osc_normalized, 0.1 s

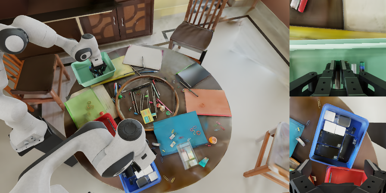R 332 -305 317, 0 0 -100, -100 -2 0, 85. L 563 378 49, -4 -11 -99, -96 27 1, 9. Camera 242 -466 1122, 35 38 -86, 74 -67 0

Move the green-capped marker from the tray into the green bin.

[0.000, 0.000, 0.000, 0.000, 0.000, 0.000, -1.00, 0.003, -0.001, 0.003, 0.000, 0.000, 0.000, 0.99]
